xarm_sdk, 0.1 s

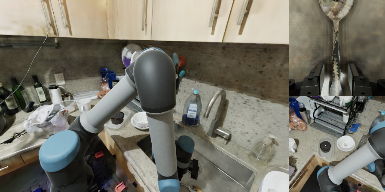R 433 -241 -130, 0 0 -100, -92 -39 0, 30. Camera 3 -397 579, 63 66 -42, 73 -68 3
arm.set_servo_cartesian([433.1, -240.7, -130.3, 180.0, -0.2, -66.8])
arm.set_gripper_position(297)

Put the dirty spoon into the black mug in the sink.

arm.set_servo_cartesian([433.4, -240.9, -130.2, 180.0, -0.2, -66.9])
arm.set_gripper_position(266)
